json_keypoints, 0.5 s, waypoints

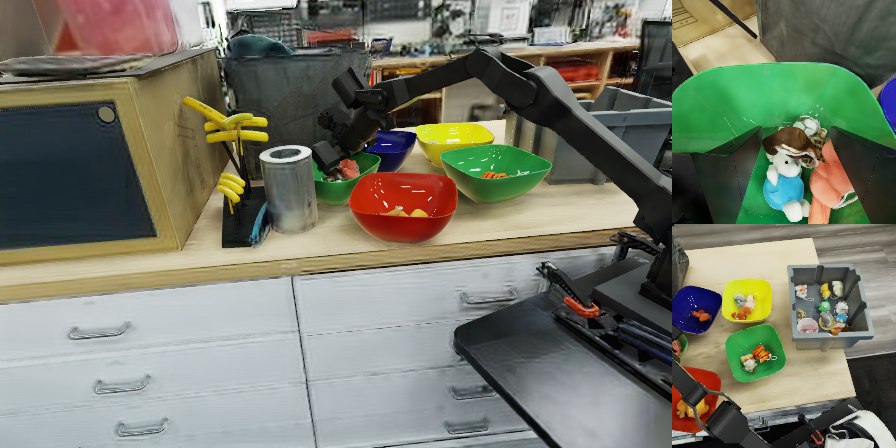R 609 258 79, 66 28 -69, 44 -90 5, 63. Camera -187 581 387, 81 -33 -48, -41 -91 -6
{"arm": {"points": [529.4, 224.0, 162.4, 590.8, 295.0, 77.1, 627.0, 221.0, 81.4]}}

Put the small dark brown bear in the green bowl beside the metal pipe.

{"arm": {"points": [518.2, 218.8, 188.4, 579.8, 289.7, 103.1, 615.9, 216.0, 107.4]}}
